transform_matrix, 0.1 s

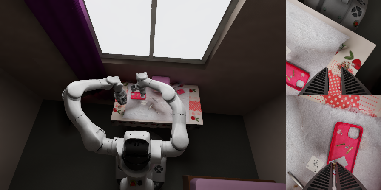R 556 5 49, 1 0 -100, 98 21 1, 5. L 445 174 115, 0 0 -100, -47 88 0, 29. Camera -126 -44 1389, 46 3 -89, 4 -100 -1
right matrix: -0.214 0.977 0.007 0.556 0.977 0.214 0.002 0.005 0.000 0.007 -1.000 0.049; gripper: 0.005
left matrix: -0.882 -0.470 -0.001 0.445 -0.470 0.882 -0.001 0.174 0.001 -0.001 -1.000 0.115; gripper: 0.029

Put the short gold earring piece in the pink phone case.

right matrix: -0.246 0.969 -0.002 0.560 0.969 0.246 0.002 0.023 0.002 -0.001 -1.000 0.042; gripper: 0.001
left matrix: -0.883 -0.469 0.000 0.445 -0.469 0.883 0.000 0.174 0.000 0.000 -1.000 0.115; gripper: 0.030
